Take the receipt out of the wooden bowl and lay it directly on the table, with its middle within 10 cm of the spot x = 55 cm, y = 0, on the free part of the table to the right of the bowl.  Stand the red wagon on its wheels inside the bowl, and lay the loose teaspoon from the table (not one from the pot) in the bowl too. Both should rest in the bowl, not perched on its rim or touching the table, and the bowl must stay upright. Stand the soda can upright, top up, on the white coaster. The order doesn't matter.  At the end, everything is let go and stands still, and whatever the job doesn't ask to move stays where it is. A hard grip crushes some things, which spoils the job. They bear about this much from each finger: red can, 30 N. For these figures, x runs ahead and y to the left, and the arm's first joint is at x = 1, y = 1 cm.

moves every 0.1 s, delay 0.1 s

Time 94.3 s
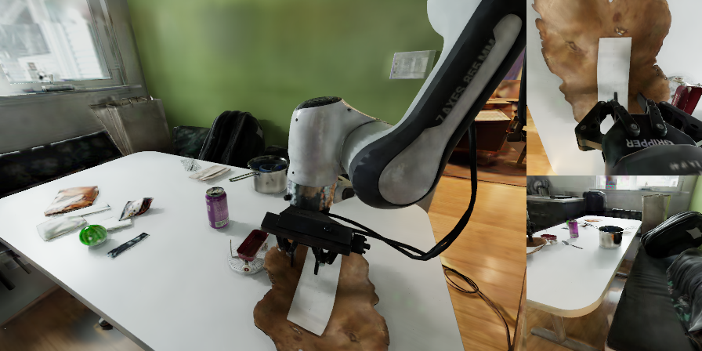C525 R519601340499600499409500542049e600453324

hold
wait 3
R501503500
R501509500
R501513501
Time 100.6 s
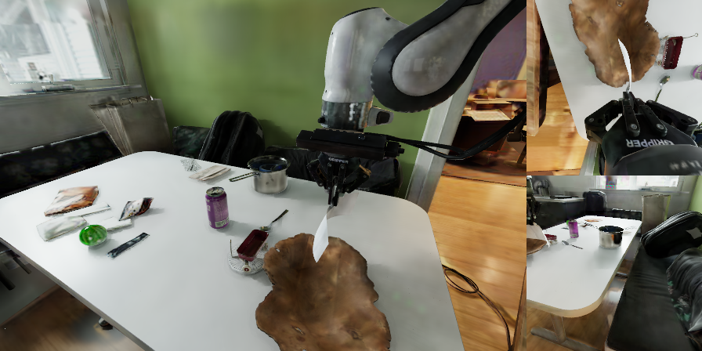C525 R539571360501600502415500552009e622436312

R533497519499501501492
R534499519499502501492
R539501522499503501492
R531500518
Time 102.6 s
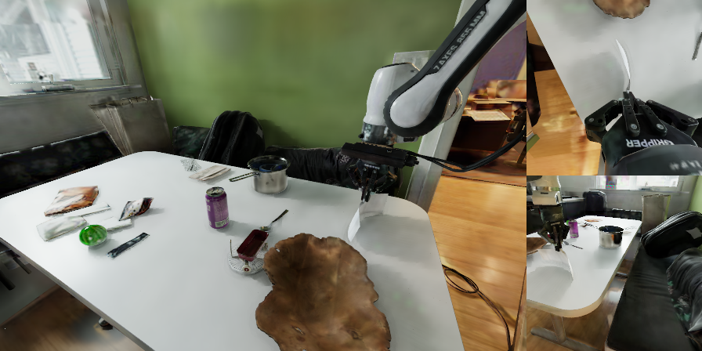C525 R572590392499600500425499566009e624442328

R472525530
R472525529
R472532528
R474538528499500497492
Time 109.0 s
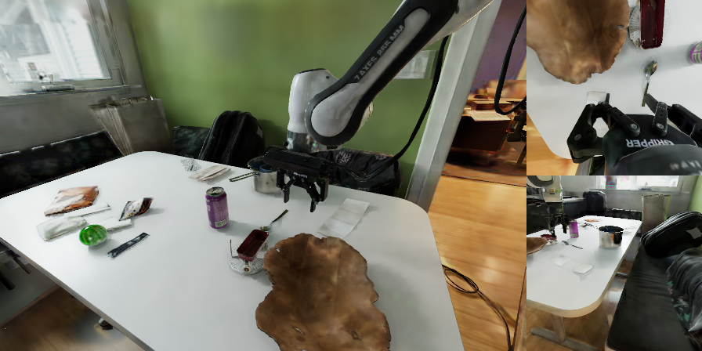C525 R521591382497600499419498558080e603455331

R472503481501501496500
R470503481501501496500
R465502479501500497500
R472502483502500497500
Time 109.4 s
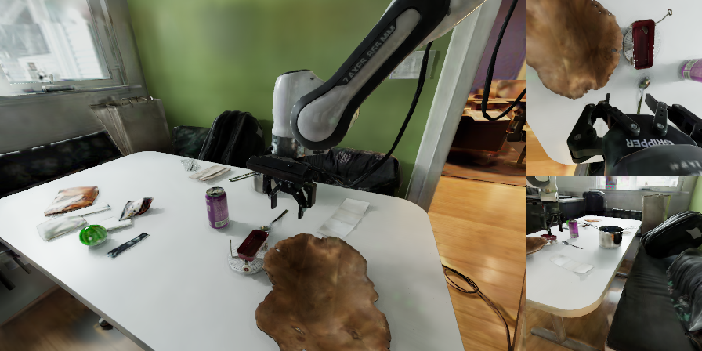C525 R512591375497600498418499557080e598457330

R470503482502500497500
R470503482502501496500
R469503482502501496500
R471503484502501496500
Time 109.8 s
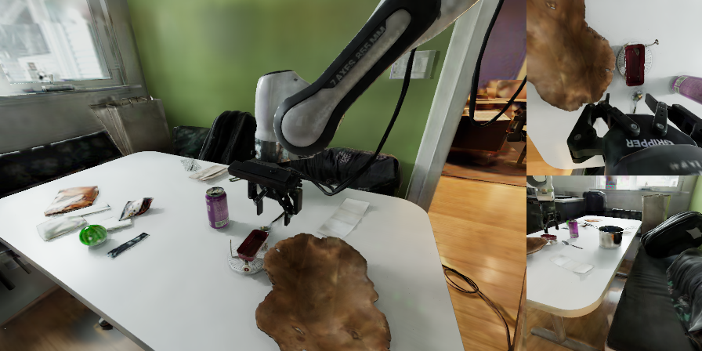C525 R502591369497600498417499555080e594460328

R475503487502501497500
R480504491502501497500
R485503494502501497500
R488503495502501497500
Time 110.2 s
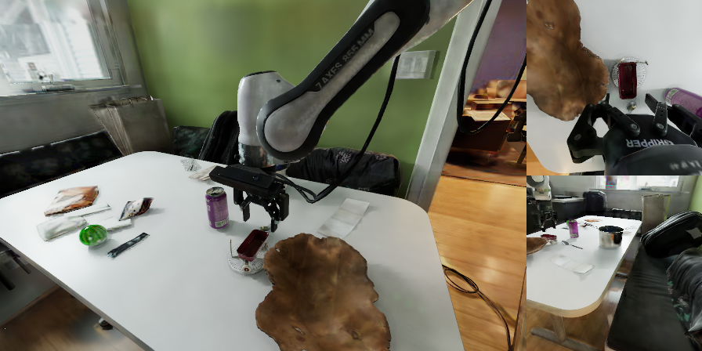C525 R494591363497600498416499554080e590464327

R490502496502502497500
R491502496502502497500
R492502497502502497500
R493502496502502497500
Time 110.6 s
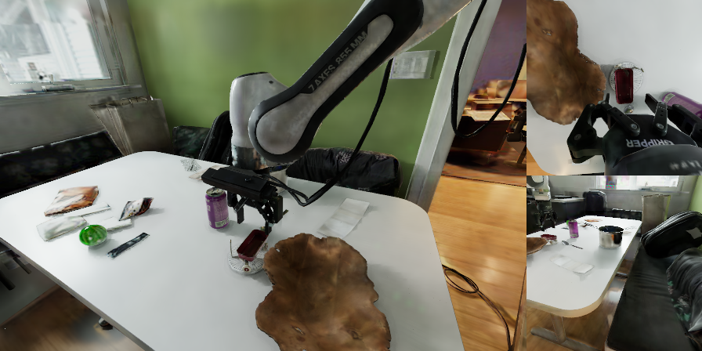C525 R491592362497600497415499553080e588465326

R493502497502502496500
R496502498502502496500
R498502500503502497500
R499502501503502497500
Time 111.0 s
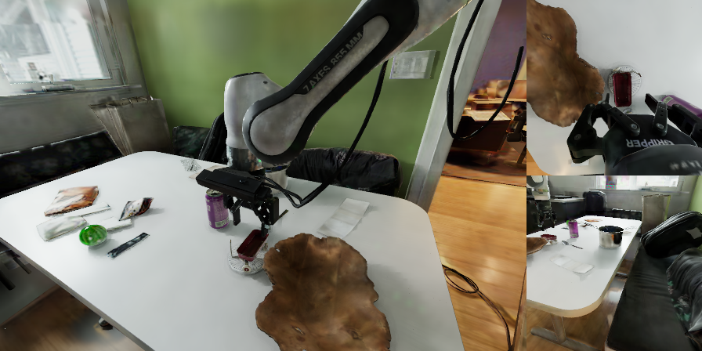C525 R489592360498600497415499553080e587467326

R501502502503502497500
R501501502503502497500
R501501502502502497500
R501501501502502498500
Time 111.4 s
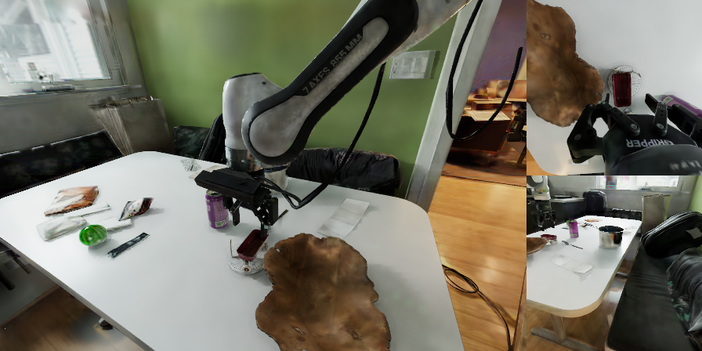C525 R489592360498600498415500553080e587467326

hold
hold
hold
hold
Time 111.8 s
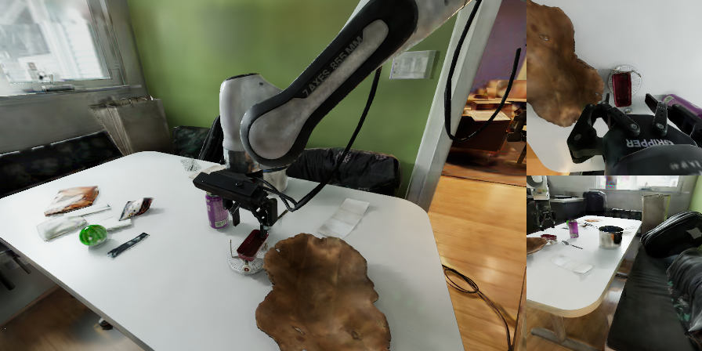C525 R488592360500600499416500554080e586468326

hold
R505507506500494500491
R509515510500488500491
R509523510500487500493
R508529509499489500500
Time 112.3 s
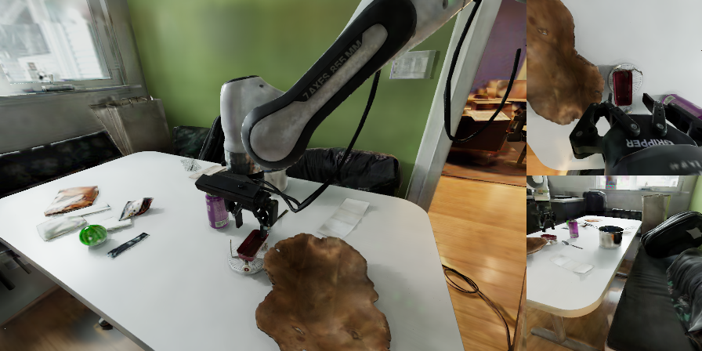C525 R489593361501600500415501552070e586468326

R504529507499492502500
R500527504499494503500
R497521503499495503500
R496515502500496503500
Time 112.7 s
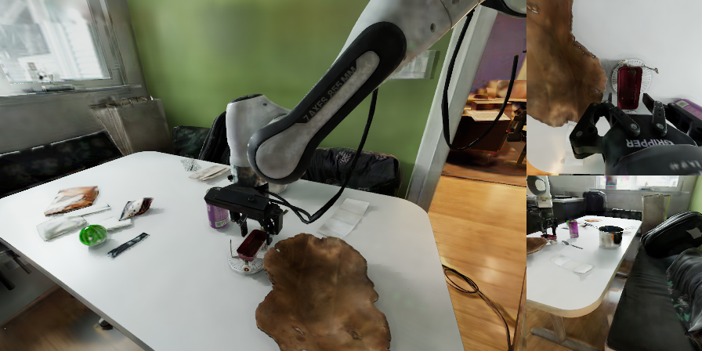C525 R493602363503600500412502547070e585472328

R495508503500496503500
R495504503500497503500
R496501503500497503460
R496500502500497503460
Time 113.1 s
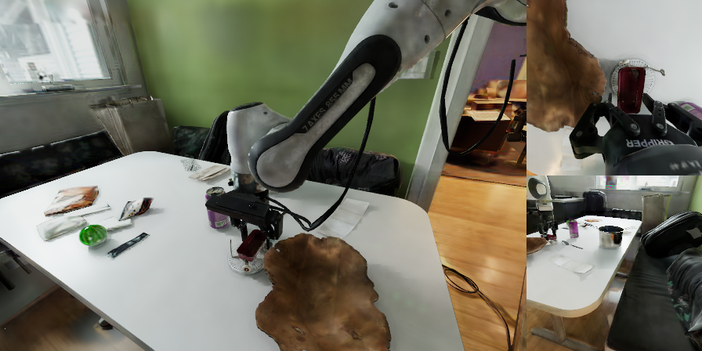C525 R492605363502600500411502546070e584474329

R497500502500497503460
R497501502500497502460
R498501501499497502460
R500501501499498501460
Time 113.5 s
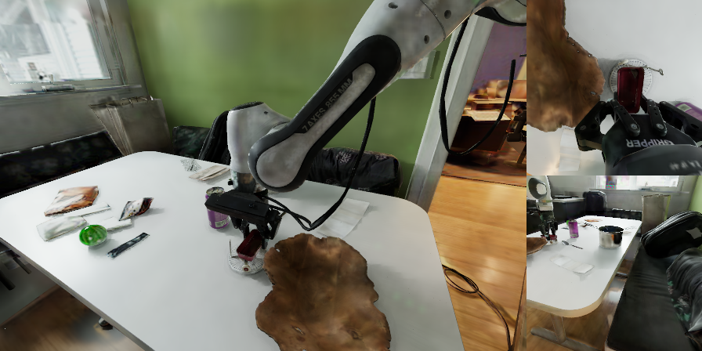C525 R492605364501600500411501545049e584474329

R500501500499499501460
hold
R501501498
R501501497
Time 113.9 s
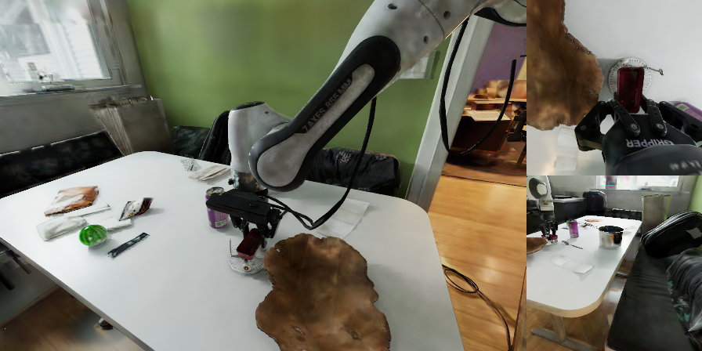C525 R491605364500600500410500543049e584474329

R501501497
R501484497
R502468496
R508448491499499500490
R516431486500498499490
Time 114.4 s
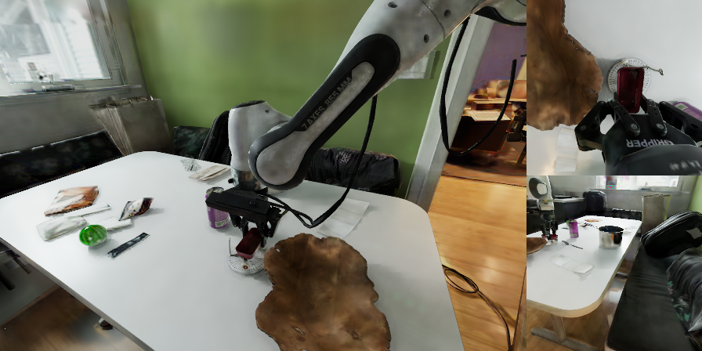C525 R491604364500600500410500544049e584474329

R531439476500495498490
R543454468500493498490
R551472463500492497490
R543484471500494498490
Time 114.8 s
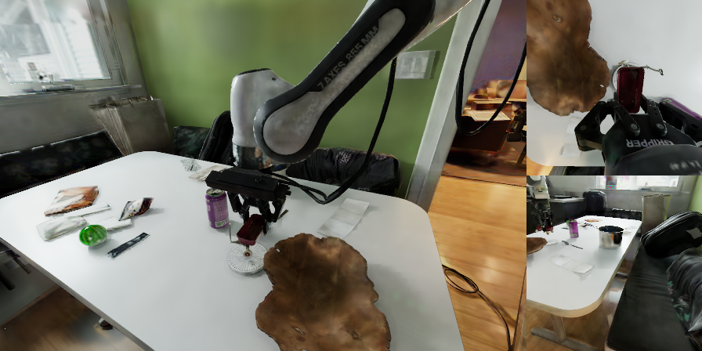C525 R494590359499600500408499539049e590462325

R542489472500494499490
R541490472500493499490
R544489469500492500490
R536488476501494500490
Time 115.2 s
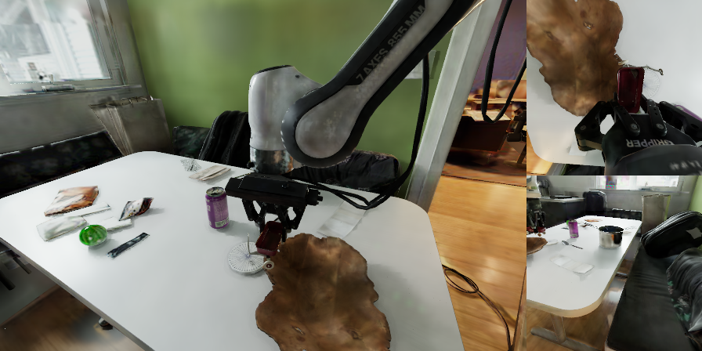C525 R504590351500600499405501533049e596455322

R537490475501493500490
R536493476501493500490
R536496475501493500490
R533496478501493500490
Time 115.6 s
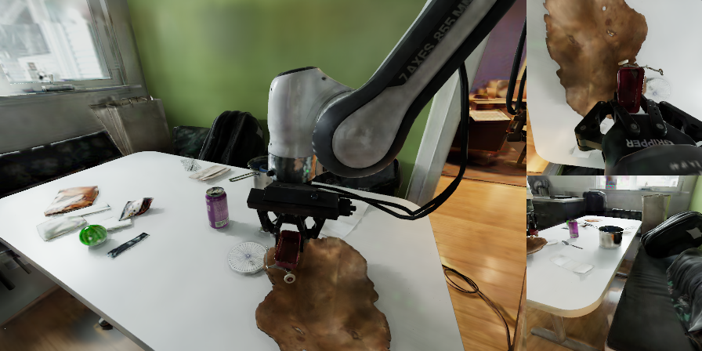C525 R512591343500600498403501526049e599450319

R529497482501494500490
R524497487502495500490
R520497490502496500490
R516496493502496500490
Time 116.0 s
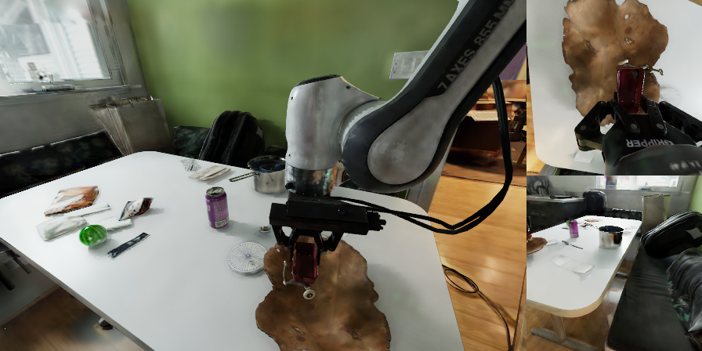C525 R519593338500600498402501521049e601448317

R513495494502497500490
R511494496502497500490
R511494496503497500490
R511494496503497500490
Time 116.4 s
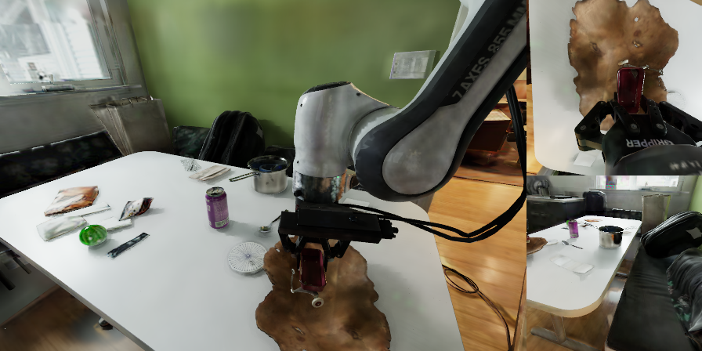C525 R522596335500600497402501518049e602448317

R510493497503497500490
R508492498503498500490
R506490499503498500490
R504489500
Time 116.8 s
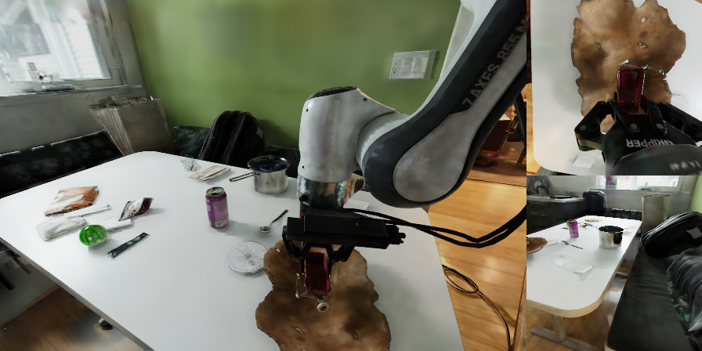C525 R524597334500600497401501517049e602448317

R503488500
R503488501
R503488501
R504490500
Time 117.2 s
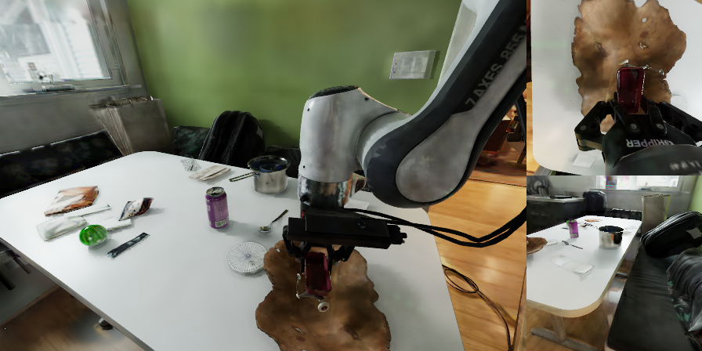C525 R524597334500600498401500516049e602447317

R504492499
R503496499
R502499500
hold
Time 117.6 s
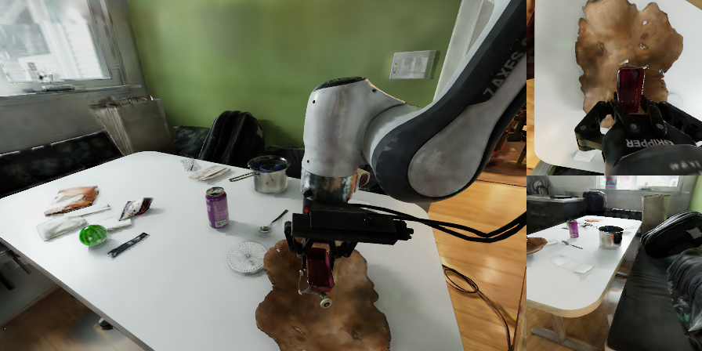C525 R524594334499600500401499514049e604446315

R501502501
R500502501
R499502501
R499502501
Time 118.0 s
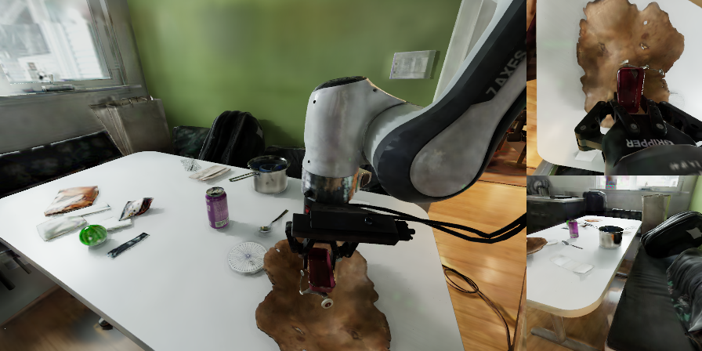C525 R525594334500600500401500515049e604445315

R498502501
R498501501
R498501501
R498501501
R498501501
R498502501
R498502501
R499502500
R499502500
hold
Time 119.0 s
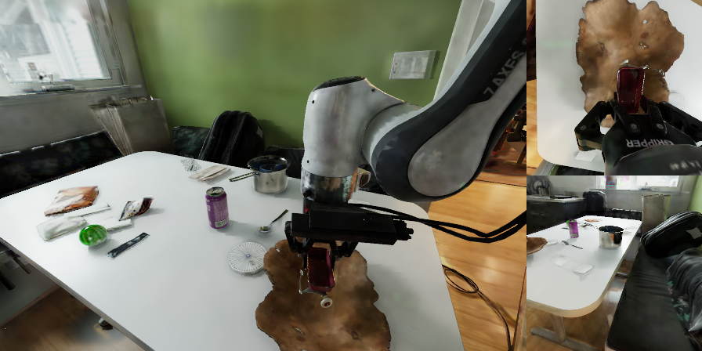C525 R525594334500600500401500516049e604446315

hold
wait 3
R500508500
R500516500
R499522500
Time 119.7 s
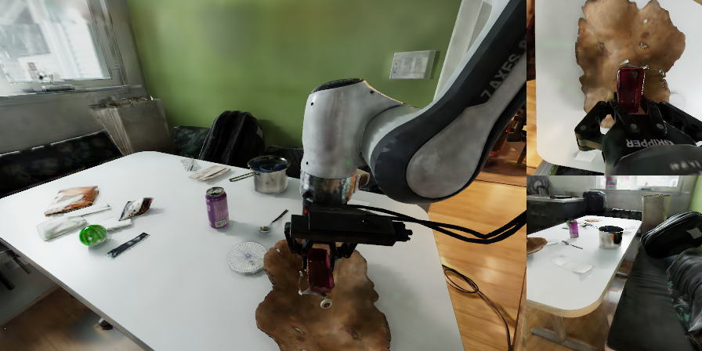C525 R525595334501600500401501515049e604446315

R497525500
R495522500
R495518500
R495511500
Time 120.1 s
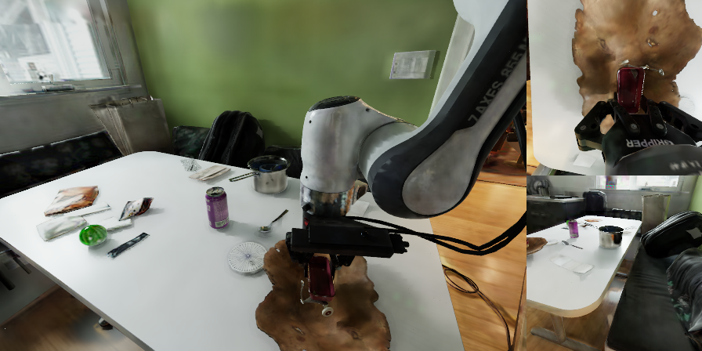C525 R526601334502600500401502515049e600449317

R495505499
R495501499500500503522
R496500499500500503522
R496500499500500503522
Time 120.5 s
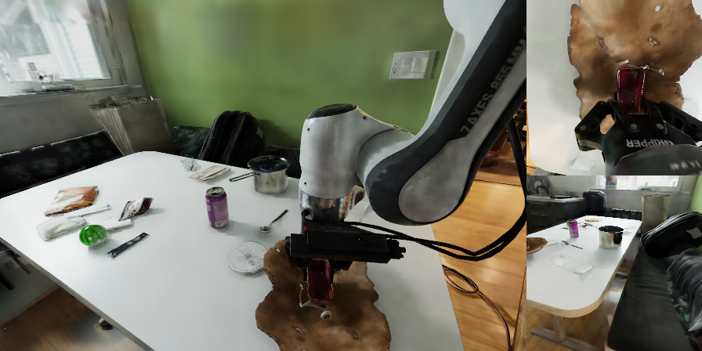C525 R525603334502600500401502515053e598451318

R497500499500500502515
R499500499500500502506
hold
R501501499
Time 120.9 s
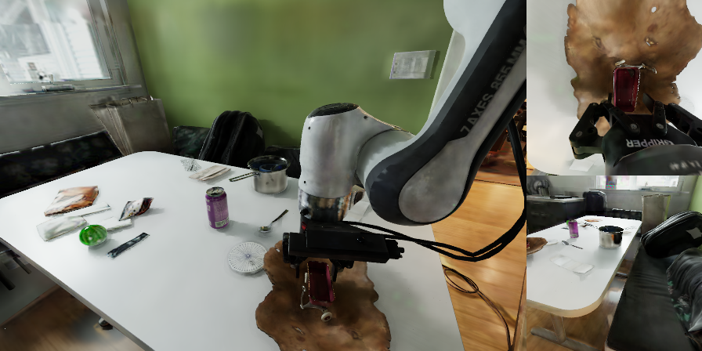C525 R524603334500600500401500514071e598451318

R502501499
R502501499
R502500500
hold
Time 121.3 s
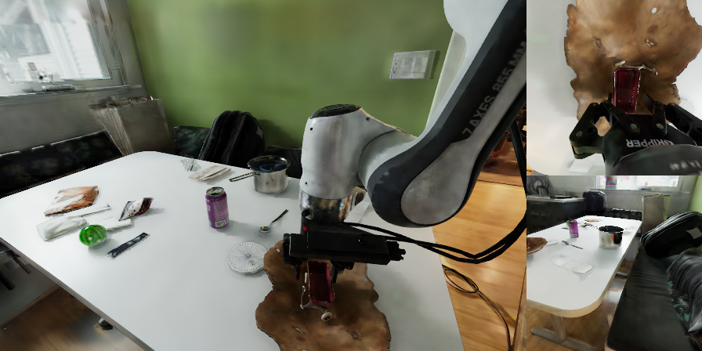C525 R524603334500600500401500514071e598451318

hold
R500482501
R500466501
R498445504
R497429505
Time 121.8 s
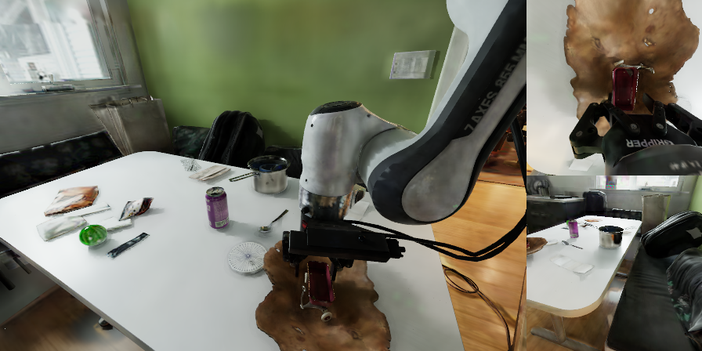C525 R523601335499600500401499515071e600449317

R493432510500494499518
R489442515500488500518
R481460521501482502515
R475476526501478503506
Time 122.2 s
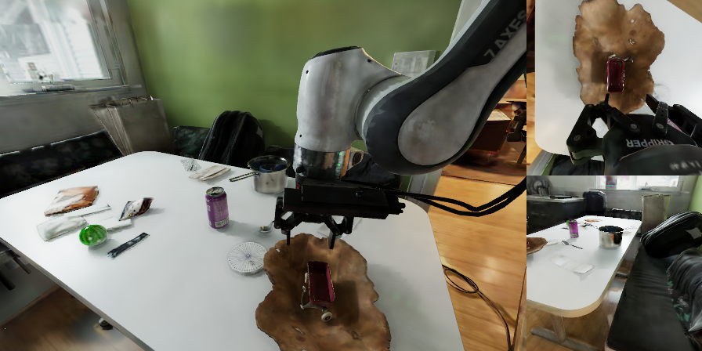C525 R520583339497600503401497511085e608443313

R480488519499482501500
R476494521500482501500
R470498523500480501500
R471500521500482501500
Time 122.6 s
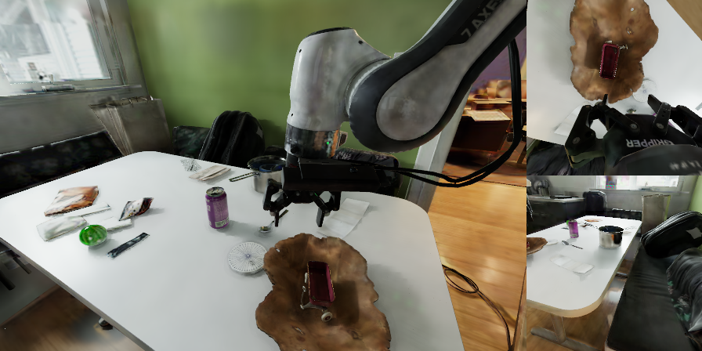C525 R514578347493600505400493494088e609443315

R467501525501481501500
R464501529502479501500
R468500525502481501500
R465500527502480502500
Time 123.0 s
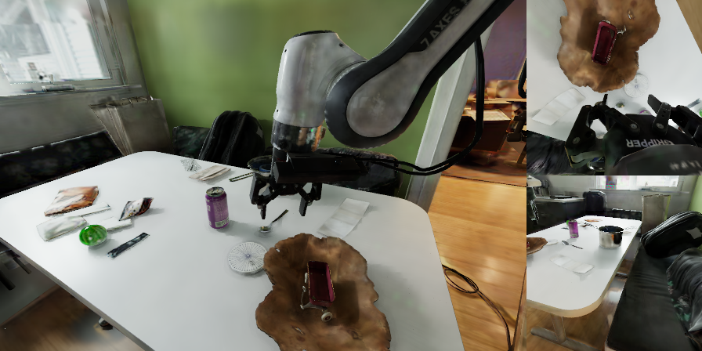C525 R506577354489599507403491477088e605446319

R464500529503479502500
R467500525502481501500
R465500527503481501500
R462500529503479502500
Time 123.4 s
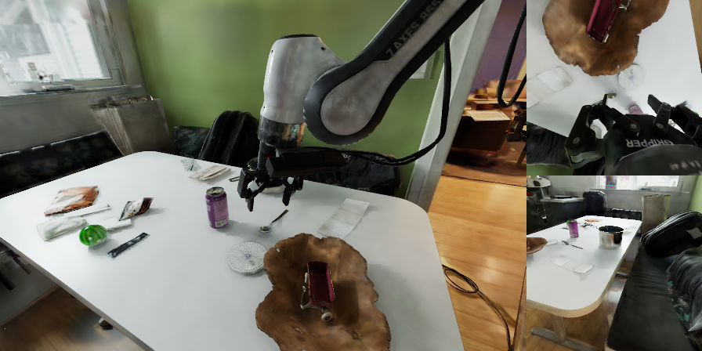C525 R499577363485598509408490461088e602450323

R467500525503482501500
R465500527503481501500
R463500529504479501500
R467500525503481501500
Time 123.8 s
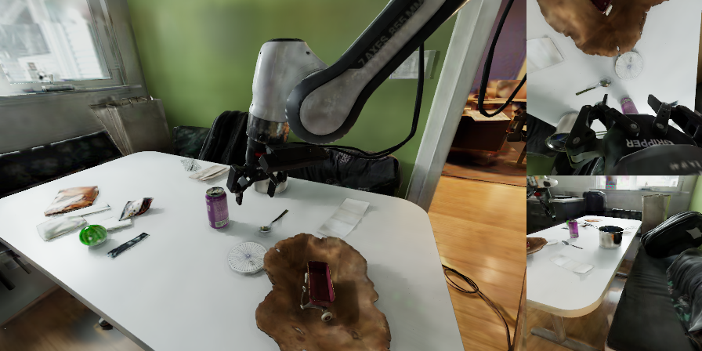C525 R491576370482598512415490448088e599454327

R465500528504481500500
R464501531505480500500
R467500526504482500500
R466501527504482500500
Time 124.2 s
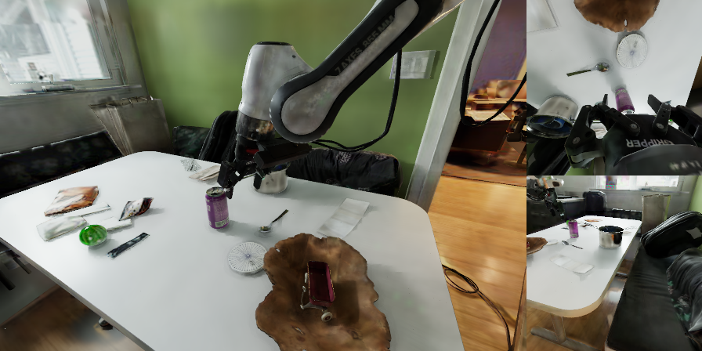C525 R482576379477596514427493433088e596461331

R467501526504482500500
R469500525504483500500
R474501520503486500500
R477501517502488500500
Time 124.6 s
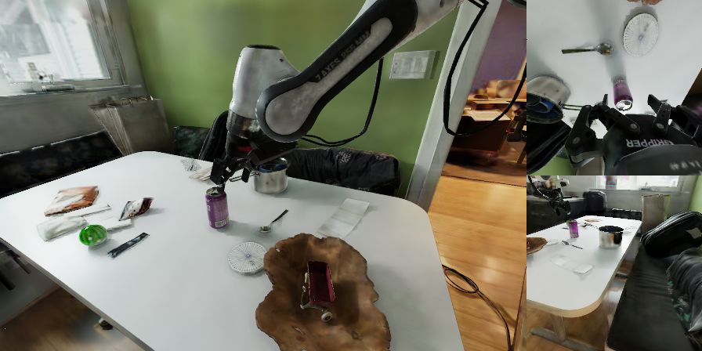C525 R475575386474595516437496422088e593467335

R480501514501489499500
R482500512501490499500
R484500511501491499500
R486500510501492499500
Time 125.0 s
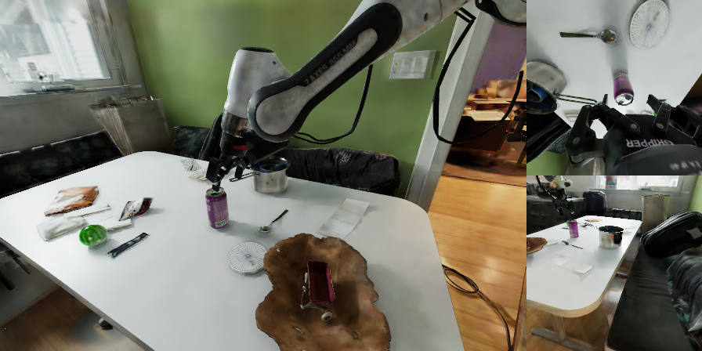C525 R471575390472595517443498418088e591471337

R487501509501492499500
R487501508501492499500
R488500508500493499500
R490500506500494499500
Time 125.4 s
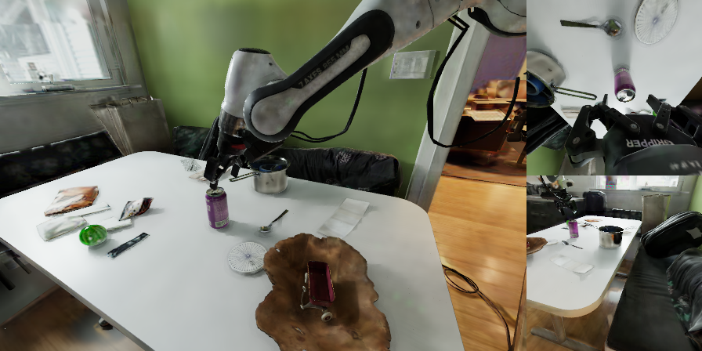C525 R468575393471594518447500415088e590475338

R492500504499495499500
R494501502499496499500
R495501500499496499500
R496501500499496499500
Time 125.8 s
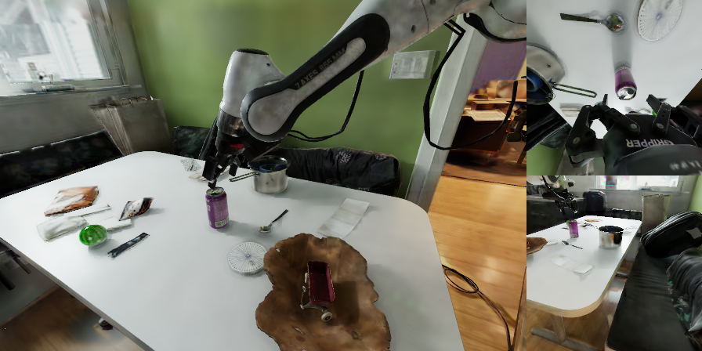C525 R467575394470594518449500414088e589476338

R496500500499496499500
R497500500499497499500
R498500501
hold
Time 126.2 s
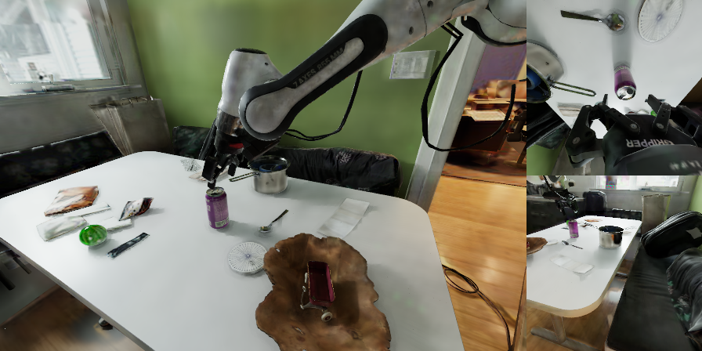C525 R466575394471594517451500413088e589477339

hold
hold
R500500498
R500500498
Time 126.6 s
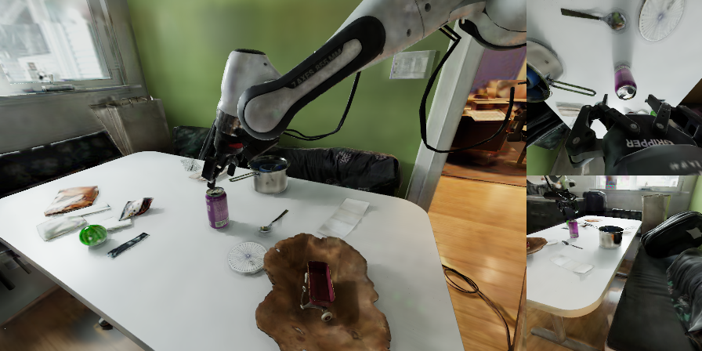C525 R466575394471594516452500412088e589479339

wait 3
R497510500
R494521502
R490530503
R486536505
R485535506
R484531508
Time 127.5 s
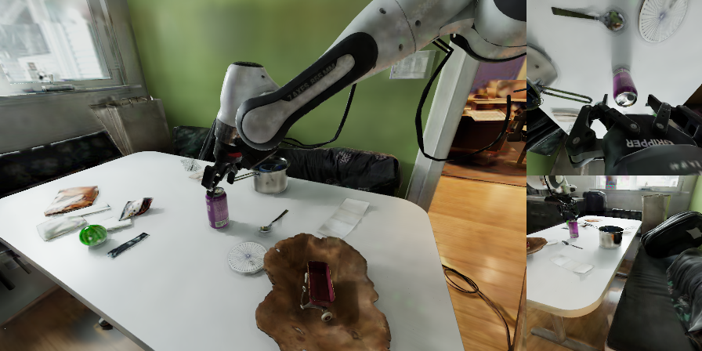C525 R465583394471595514451498413088e587484340

R486523509
R487517509
R490509508
R492504507
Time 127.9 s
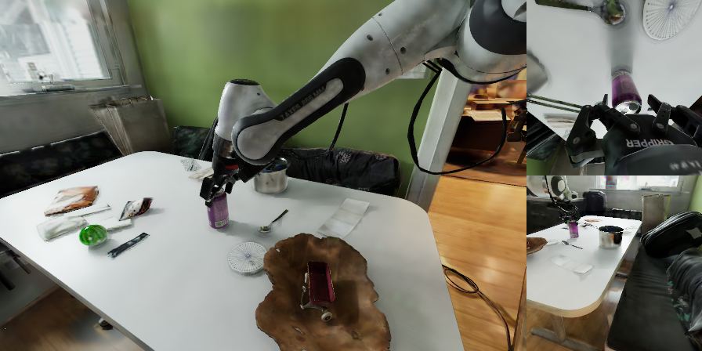C525 R462590394471595513451498413088e584491341

R495501506503500500476
R496499505503500500476
R497499504503500500479
R498500504503499499489
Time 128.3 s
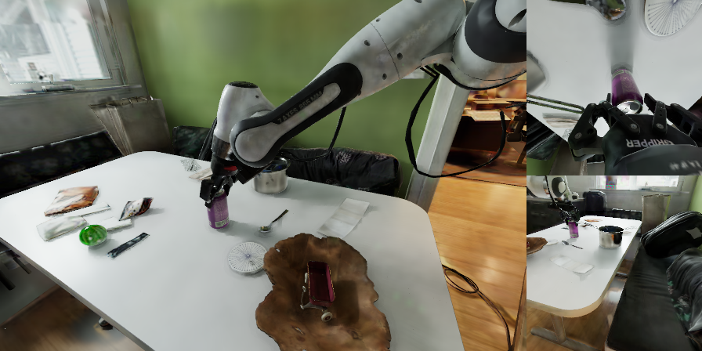C525 R461591395471595514451498413071e583493340

R498501503
R499501502
hold
hold
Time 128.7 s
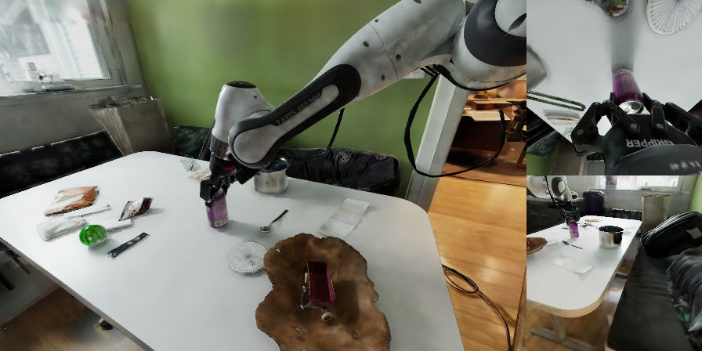C525 R460591396471594516452500412065e583493340

R502501501
R502501501
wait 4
R504485497
R506468493
R515466481
R524467468
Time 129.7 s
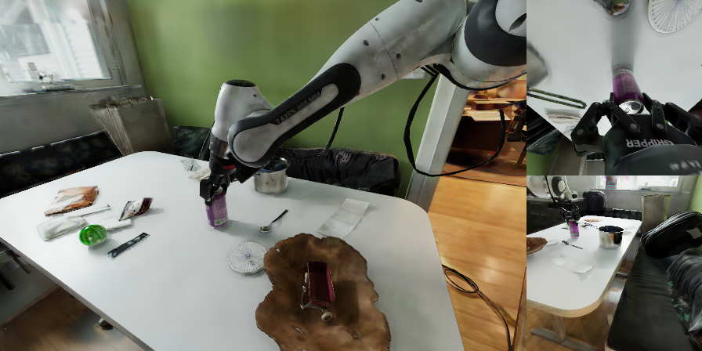C525 R460590396471594516452500412065e583493339

R533474456
R531482462
R535487461498503500500
R538490460499503501500
